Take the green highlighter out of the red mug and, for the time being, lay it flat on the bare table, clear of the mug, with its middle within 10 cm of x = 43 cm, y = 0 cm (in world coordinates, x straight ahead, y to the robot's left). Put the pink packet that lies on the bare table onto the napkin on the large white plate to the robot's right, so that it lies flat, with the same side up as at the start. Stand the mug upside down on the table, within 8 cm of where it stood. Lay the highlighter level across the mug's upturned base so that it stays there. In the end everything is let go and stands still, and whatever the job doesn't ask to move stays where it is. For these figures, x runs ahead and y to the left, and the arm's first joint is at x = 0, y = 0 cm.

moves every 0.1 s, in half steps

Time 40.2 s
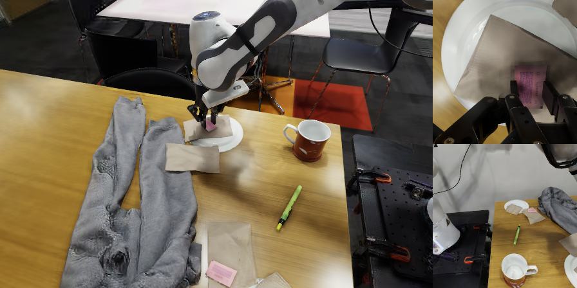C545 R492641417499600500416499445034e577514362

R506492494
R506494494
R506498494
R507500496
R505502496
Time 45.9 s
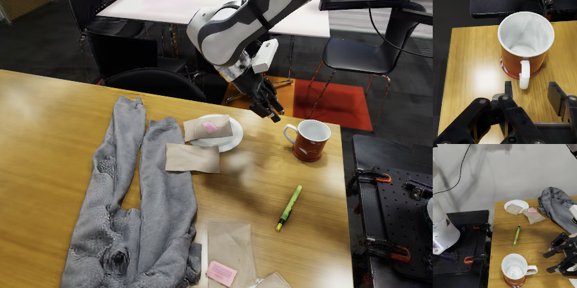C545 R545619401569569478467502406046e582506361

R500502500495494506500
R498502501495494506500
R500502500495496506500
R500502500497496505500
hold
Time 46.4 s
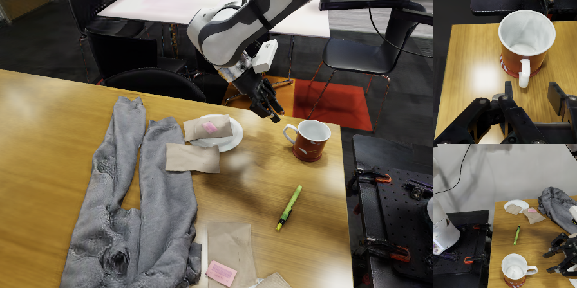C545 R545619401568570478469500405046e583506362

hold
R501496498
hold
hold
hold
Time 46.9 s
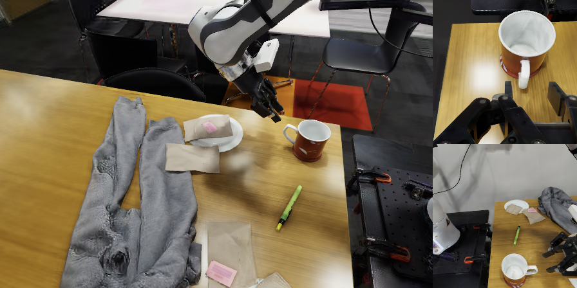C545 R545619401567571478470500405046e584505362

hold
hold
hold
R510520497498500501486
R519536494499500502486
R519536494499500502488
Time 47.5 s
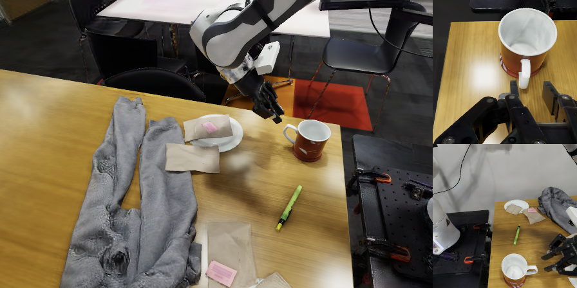C545 R546620401567571478470500405034e584505362

R524536491
R524532491
R525528492
R523524493
R520516496498502501500
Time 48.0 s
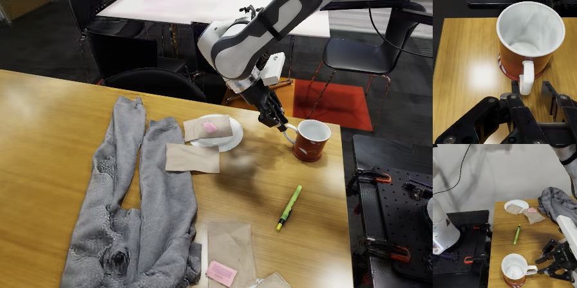C545 R550628399567571478470498405032e584505362

R518512497
R516510497
R515510495
R515510495
R511508497
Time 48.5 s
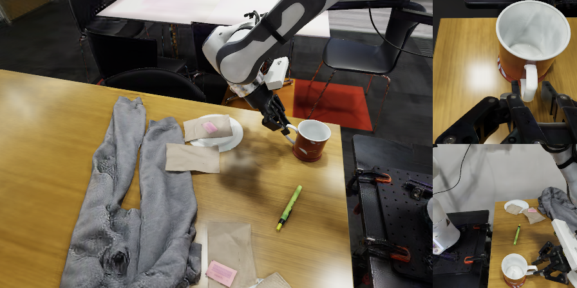C545 R553630398567571477470498405032e585504363

R508502498
R504498501
R502496501
R501496502
R501496502
R502498501
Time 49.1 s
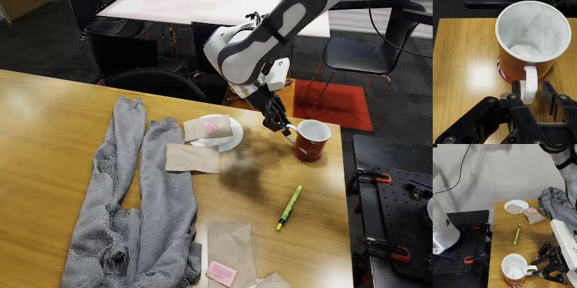C545 R554631398566571477470498405032e585504363

hold
hold
hold
hold
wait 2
R498500499500500500468
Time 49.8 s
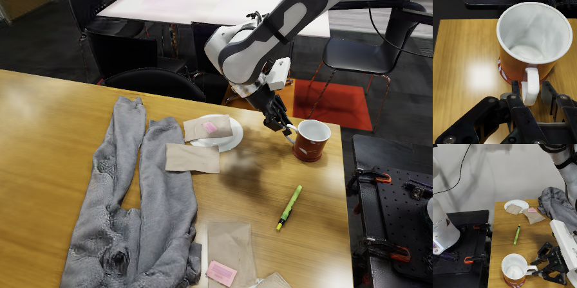C545 R554631398566571477469498405030e585504363

R498500499500500500468
R498500499500500500471
R498500499500500500480
R498500499500500500486
R498500499500500500486
R498500499500500500486
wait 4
R502484501508508500490
R506466505516516497490
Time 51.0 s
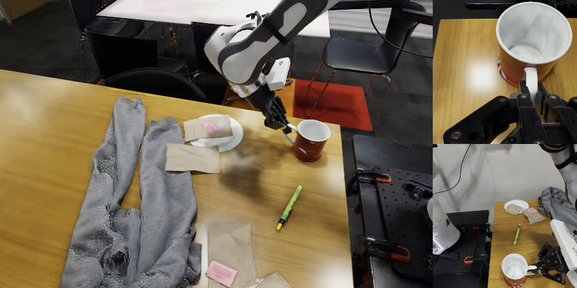C545 R554630398566572478469499405013e585503362

R508452506527528498490
R514442504535534498490
R518442499539538499490
R524446495541540498490
R526454490542542500490
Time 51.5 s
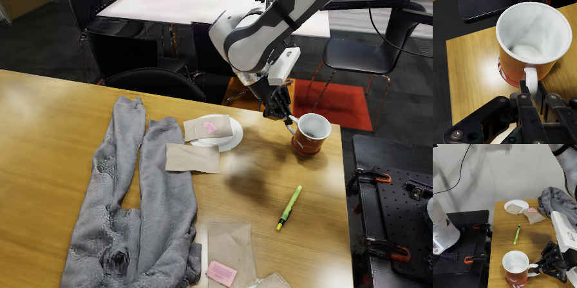C545 R554623400562576480451518415013e589497358

R526460490542542500490
R528464487540542500490
R528466487540542500490
R527468486540542500490
R527468486542542500490
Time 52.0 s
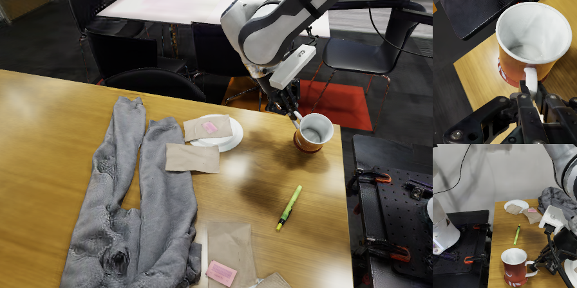C545 R557619400556581485432536436013e595489353

R526470484542540500490
R527470486542540500490
R529470487544540499490
R530470489544538499490
R531472491544538499490
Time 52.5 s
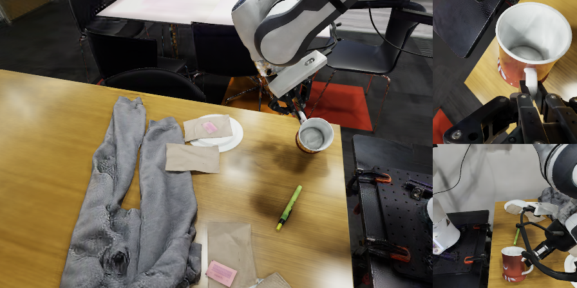C545 R560616396552585491418546466013e600484347

R530472489544538499490
R530474489544538499490
R528476487544538499490
R526478488544538499490
R526478488546538499490
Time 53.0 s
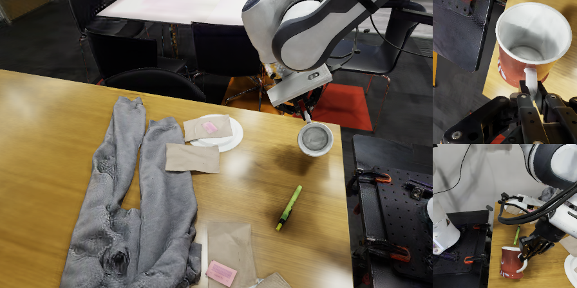C545 R563614393550586499414550499013e605479342

R523480487546538499490
R523482487546538501490
R521484487544536501490
R521484487544536501490
R519484488544536501490
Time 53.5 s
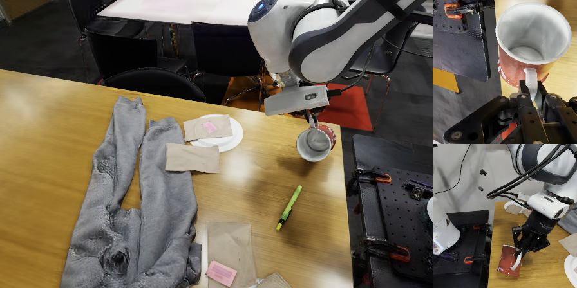C545 R565613389551586508417546532013e609477339

R519486488544538501490
R517488487544538501490
R515488487545538503490
R513490488545536503490
R511490488547536502490
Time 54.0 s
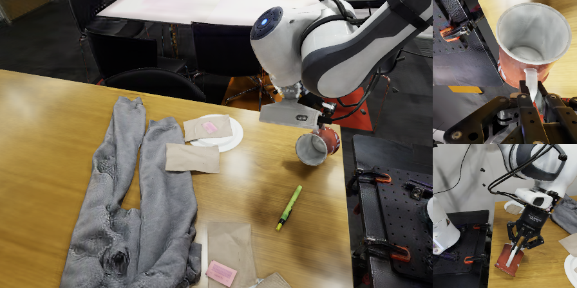C545 R567614384553583516429533562013e610476336

R509492489547536502490
R509492489546536501490
R507494489544536501490
R507498489546536499490
R506504494541532498490
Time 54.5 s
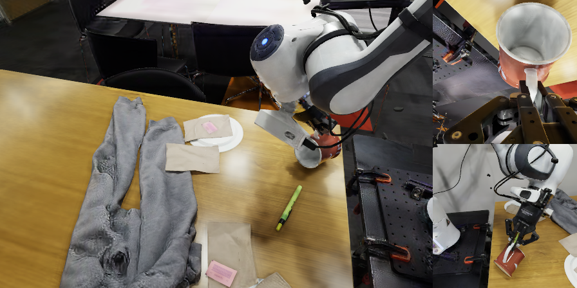C545 R568615379555580523446513583013e609476334

R504508499534526496490
R503510503528520496490
R503506510524514495490
R500506513517508495490
R496506516513504494490
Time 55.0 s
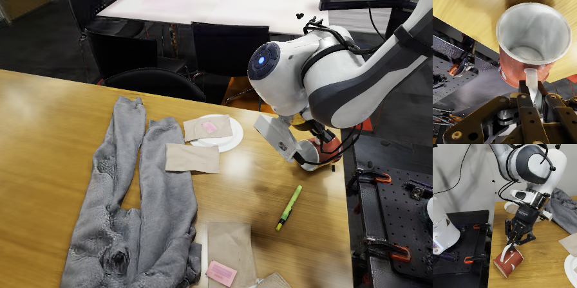C545 R569618377557578526456503590013e606477333

R495508516511502495490
R495508516509500495490
R495508516508500493490
R495508516506498494490
R495508516506498494490
R495508516506498494490
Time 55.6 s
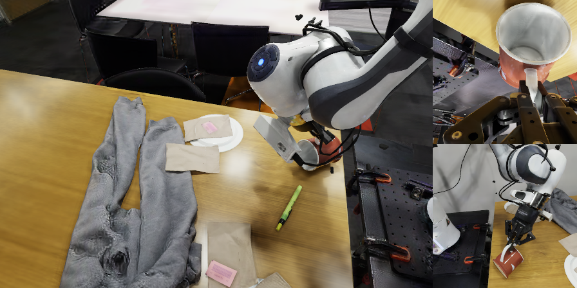C545 R569619377558577526457502590013e605478333

R495508516506498494490
R494506514507500496490
R495506510
R498502507
R499500504
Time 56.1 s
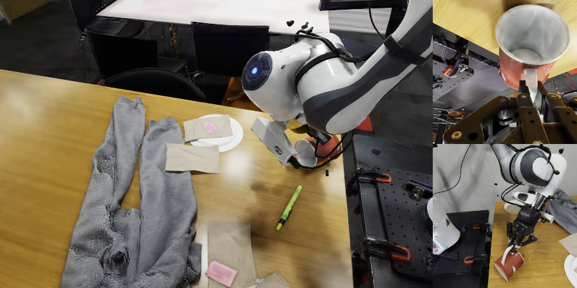C545 R568620379560575529456500590013e602479333

hold
hold
hold
hold
hold
R502498499498500501514
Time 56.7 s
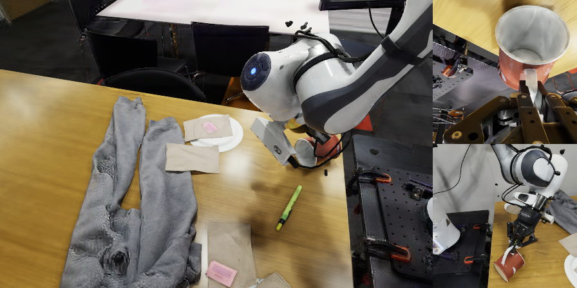C545 R568620379560575529456500590013e602479334

R502498499498500501508
R501498498498500501508
hold
R501498496
R501498496
R501498496
R501498498
R501498498
R501496498
R501496498
R499498498493500512500
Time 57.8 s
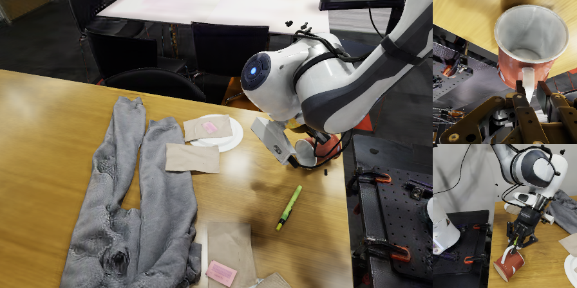C545 R568620379560575529456500590021e603479334

R499498496489500524500
R501498496482500537500
R507496496476500545500
R510494493473502550500
R512492490473502550500
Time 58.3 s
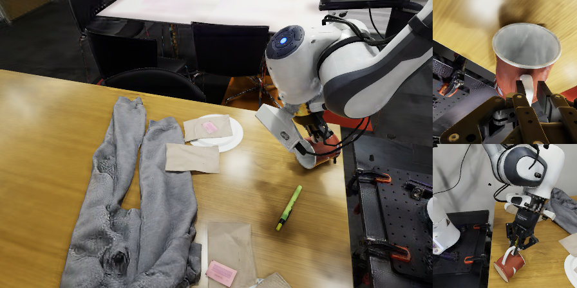C545 R566621380541589521456500590021e613475335

R511492488474502552500
R509494487474502552500
R507494488474500552500
R507494488474500552500
R507494489475500549500
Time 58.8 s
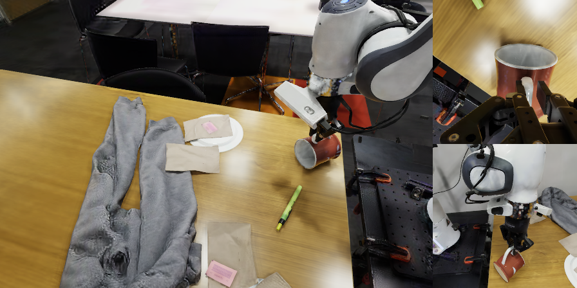C545 R566621379510599505456500590021e627471335

R505494490475502549500
R505496490475502549500
R503496491475500549500
R501496489477500549500
R497496490478500551500
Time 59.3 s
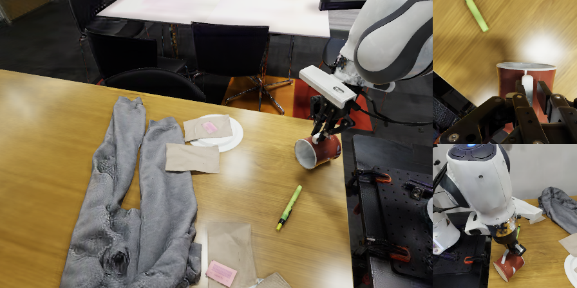C545 R567621379479597489457501590021e634471336

R495496491478500551500
R492494494478500551500
R489492493476500551500
R483488499476500553500
R479486506476500553500
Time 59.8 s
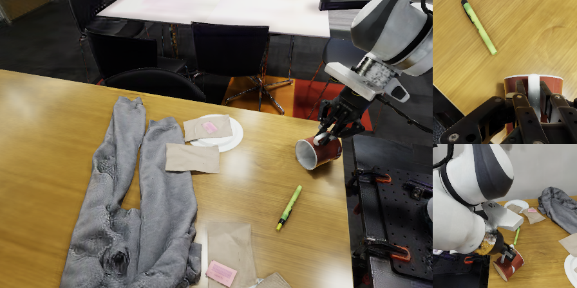C545 R568621376453585476456501590021e637471339

R482490516478502551500
R486496521481502541500
R494502527487502531500
R498510528493500517500
R500512527
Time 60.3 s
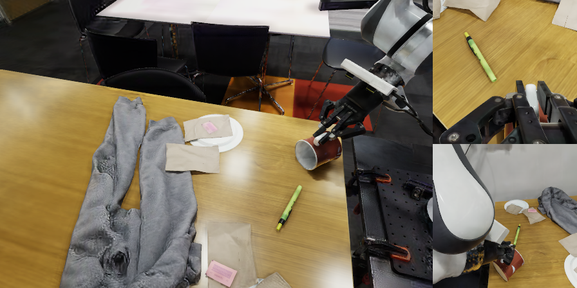C545 R566618375431563466456500590021e626473342

R499512525
R498506521
R498504520
R497502518
R498502515
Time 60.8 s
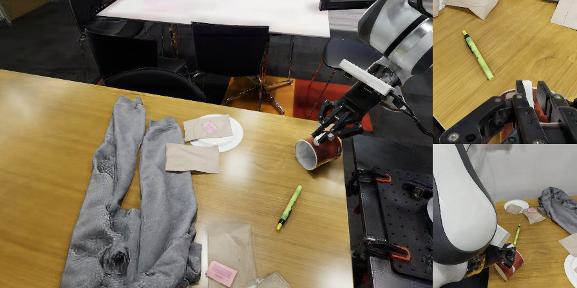C545 R565619377431563466455500590021e621474342

R502502512
R502502506
hold
hold
hold
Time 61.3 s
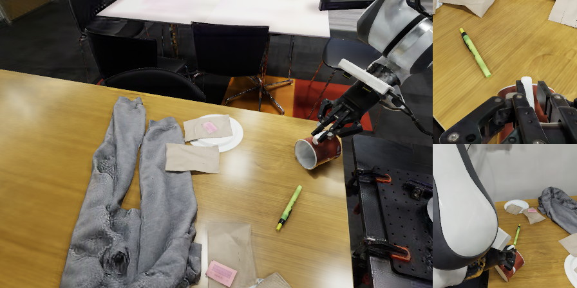C545 R566620378431564466456500590021e619474342

hold
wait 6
R499498498500502500479
R499498498500502500479
R500498500500502500481
R500498500500500500486
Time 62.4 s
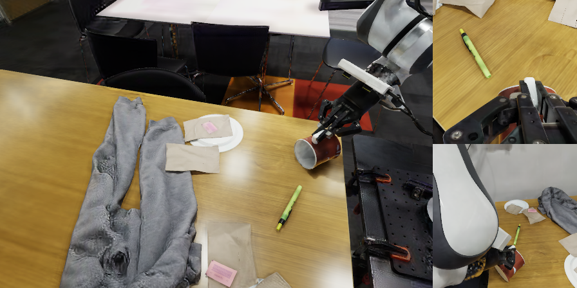C545 R565620378431564466456500590013e620474342

R500498500500500500486
R500498500500500500486
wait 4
R494480495505500490490
R492464494509500483490
R484458488516500470490
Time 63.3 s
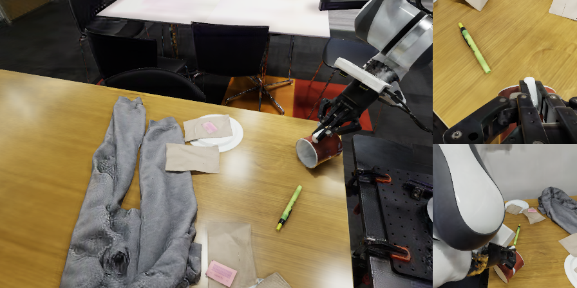C545 R566619379437571468456501590013e626473341

R474456483519500467490
R466462479521500464490
R466476477524500461490
R475496480524500455490
R485512484523498451490
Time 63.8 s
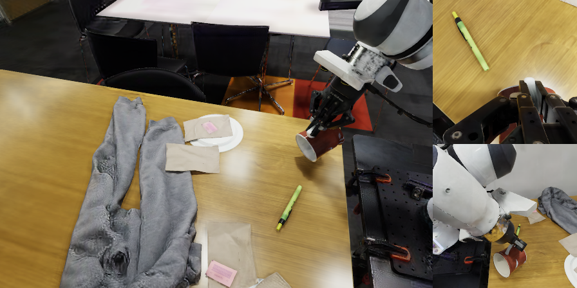C545 R559613376456588480457499590013e643471338

R492526488524498449490
R498536492524498447490
R505546494522500443490
R507554496522500441490
R506560500521500439490
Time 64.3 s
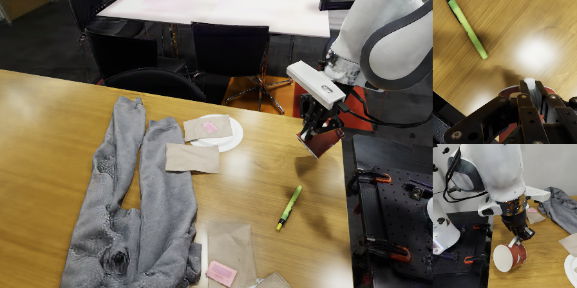C545 R556615373482598496457496590013e635470333

R507564502521500437490
R510568505520500435490
R511570509521500433490
R512574511521500433490
R512574511523500432490
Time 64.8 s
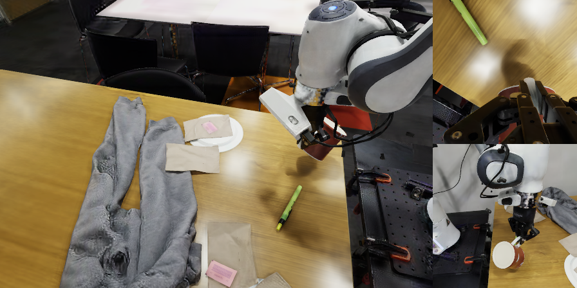C545 R555622372513599510458497591013e620473333

R514578510523498432490
R516578512525498432490
R519582513525498432490
R521580514524498434490
R519568515517496447490
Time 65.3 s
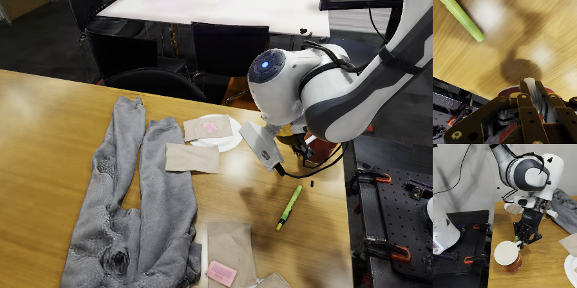C545 R555631372542588522458497591013e599481333

R519562515513496454490e385578479
R523554514511496461490e405570475
R527546513510498464490
R529540506507500467490
R528534504503500470490
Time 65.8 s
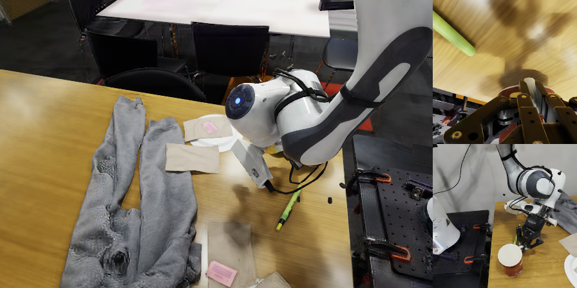C545 R554638374552580529456496590013e587489329

R530532503503500474490e446548473
R530532501501500477490e451546469
R531534499499500477490
R529532498497498478490
R530528501496498480490
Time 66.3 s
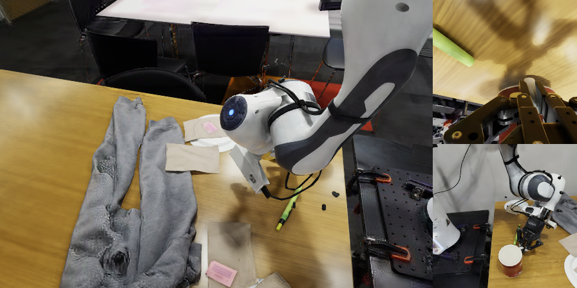C545 R554641374555578530458495590013e583493326

R530524503496498480490e468532485
R530520503494498481490e473528485
R530518501494496481490
R527518500495496483490
R525516501497496484490
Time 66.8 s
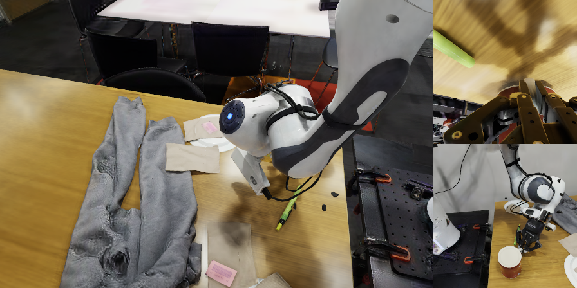C545 R556642374557577529457497590013e581494325

R520510502498498488490
R511504501500498492490
R502498501
R498494501
R498494501
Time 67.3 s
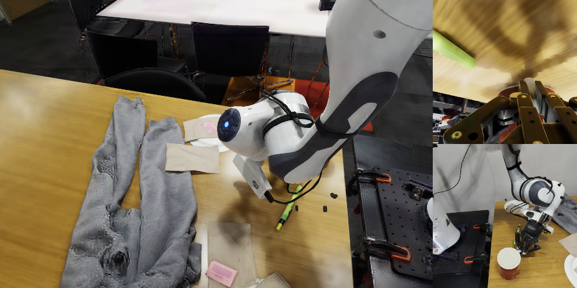C545 R558644374561573530456500590013e578497324

R502494499
R503496497
R503496497
R503496497
R503496497
R503496497
R503496497
R503496497
R503498497
R503498497
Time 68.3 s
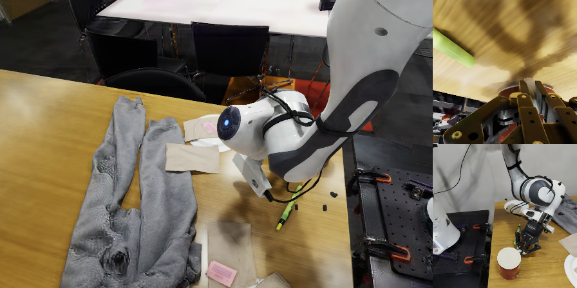C545 R558643374561574530456500590013e579497324

hold
hold
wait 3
R498504501
R498508501
R498508501500500500522
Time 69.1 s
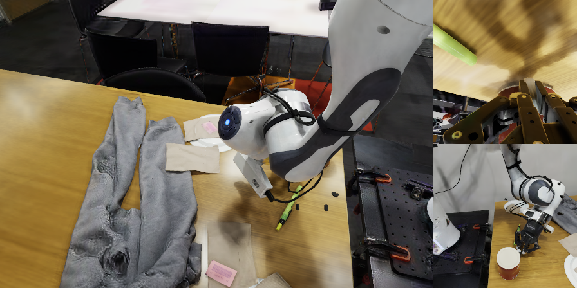C545 R558643374561574530456500590013e579496324

R498508501500500500522
R498508501500500500521
R498506501500500500514
R498506501500500500505
R498506501
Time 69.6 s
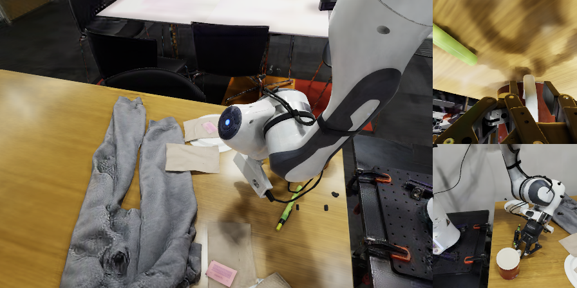C545 R558643374561574530456500590035e579496324

R498506501
R498506501
R498506501
R499506502
R499506502
R499506502
R484482496
R469458488499500502500
R456438480490490514500e545456484
R450422471482482522500e574430490
R459422454473474529500
R473428437467470535500
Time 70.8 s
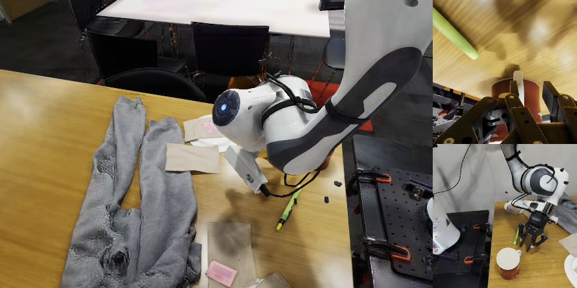C545 R549636371552580530449501586034e585491323

R489442424465468536500
R500452416463468536500
R504462411463468536500
R506470408463466536500
R505476406464466538500
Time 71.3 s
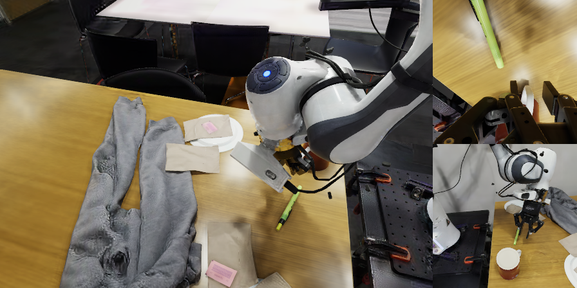C545 R545630358528594520433504574034e601479325

R506480408465468538500
R511482432473476527500
R513488440476478524500
R509492447479480521500
R506498450481482520500
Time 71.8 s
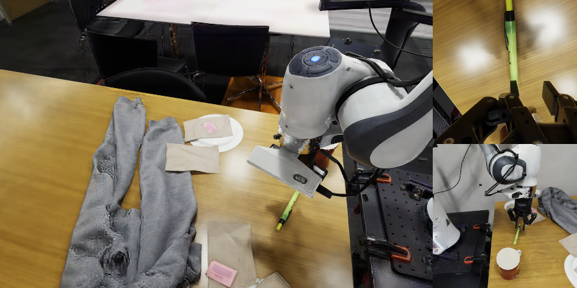C545 R545629347511599508422503563034e610475326

R507498454484484517500
R507496469488488514500
R508500479491490511500
R509504487492492509500
R508508491492494509500
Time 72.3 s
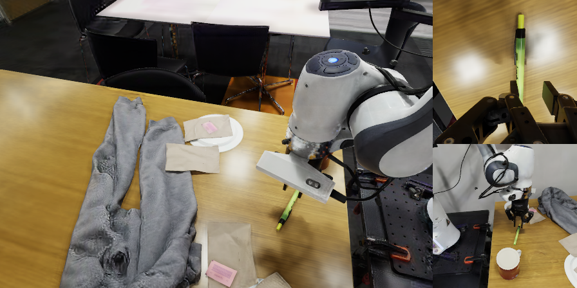C545 R545630342504600503419502558034e611475326

R508512491494494508500
R506516494494494508500
R506518494495494506500
R505514496497494505500
R504510501
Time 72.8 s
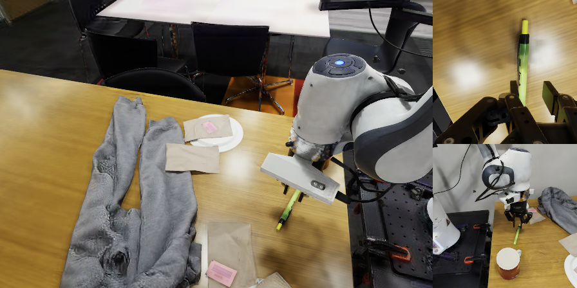C545 R545632341501600500417501556034e610475326

R504504501
R504502501
R504502501
R506502500
R506502500
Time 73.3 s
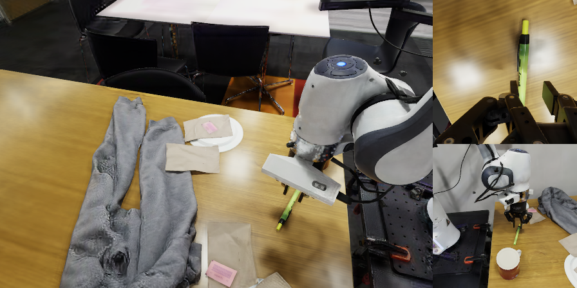C545 R545633341500600500417500555034e609475326

R504500501
hold
hold
hold
hold
R500516500500502500494
